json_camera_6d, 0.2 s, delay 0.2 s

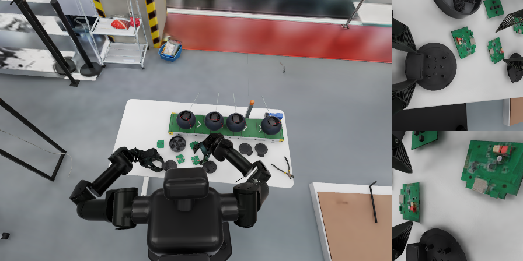R -1 190 1478, -46 59 67, 40 81 -44, 76. L -216 229 1445, 61 38 70, 1 88 -48, 43. Camera 1395, 1 -48 -88
{"right": {"position": [-0.001, 0.190, 1.478], "rotation": [0.793, -0.066, 0.605, 0.401, 0.805, -0.437], "gripper": 0.076}, "left": {"position": [-0.216, 0.229, 1.445], "rotation": [0.794, -0.299, -0.530, 0.006, 0.875, -0.484], "gripper": 0.043}}

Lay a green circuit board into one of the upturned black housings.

{"right": {"position": [-0.002, 0.195, 1.477], "rotation": [0.791, -0.056, 0.609, 0.395, 0.807, -0.439], "gripper": 0.052}, "left": {"position": [-0.216, 0.229, 1.445], "rotation": [0.793, -0.298, -0.530, 0.006, 0.875, -0.484], "gripper": 0.035}}
